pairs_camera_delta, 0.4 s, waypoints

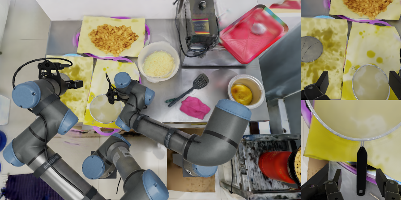R -130 29 1126, -2 39 92, -13 -91 39, 54. L -359 -78 844, 0 -22 98, 100 -3 -1, 88. Camera 1217, 0 -26 -96

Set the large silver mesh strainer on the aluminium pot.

R: position x=-3 y=+19 z=+74 rotation rx=-0.4 ry=-1.3 rz=-0.2
